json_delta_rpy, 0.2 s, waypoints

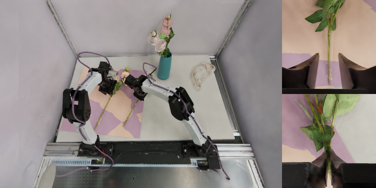R 334 45 51, 38 -14 -91, -58 -80 -12, 4. L 349 257 80, 23 -9 -97, -35 -94 1, 40. Camera -180 22 962, 51 2 -86, 1 -100 -2

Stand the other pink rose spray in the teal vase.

{"right": {"position": {"x": 0.9, "y": 1.1, "z": 2.8}, "rotation": {"roll": -0.3, "pitch": 0.5, "yaw": -0.2}, "grip": 0.01}, "left": {"position": {"x": 0.0, "y": 0.3, "z": 0.1}, "rotation": {"roll": 0.1, "pitch": -0.6, "yaw": -0.2}}}
